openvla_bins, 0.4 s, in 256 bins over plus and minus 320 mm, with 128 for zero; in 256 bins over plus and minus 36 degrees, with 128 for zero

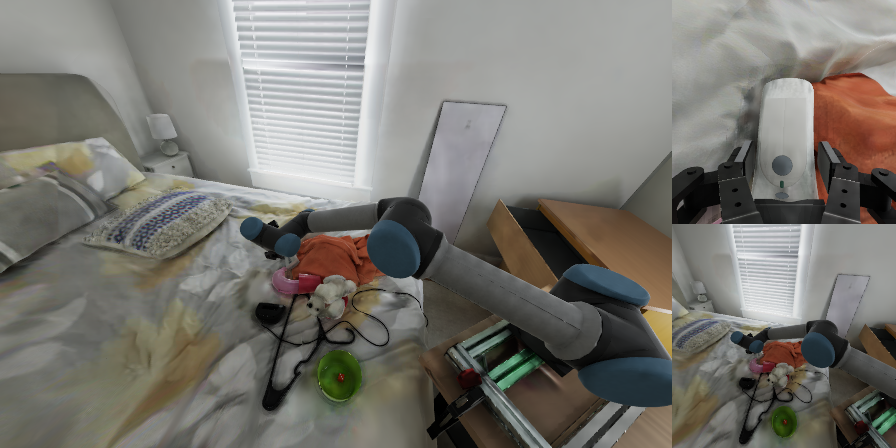R -209 127 996, 24 40 89, 86 -52 1, 49. Camera 696, 3 -82 -57

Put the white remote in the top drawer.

128 117 116 127 126 127 27
